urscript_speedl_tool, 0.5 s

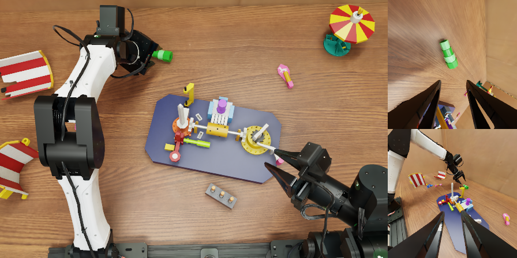R 159 633 156, -73 30 61, 64 1 77, 30. L -111 801 503, 48 78 41, 46 -62 64, 46. Camera 886, 0 94 33, 100 0 0

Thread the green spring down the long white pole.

speedl(in_tool([0.000, 0.000, 0.000, 0.00, 0.00, 0.00]), a=5) # right
rq_move(171) # right
speedl(in_tool([0.000, -0.013, 0.042, 0.12, 0.01, -0.42]), a=5) # left
rq_move(129) # left
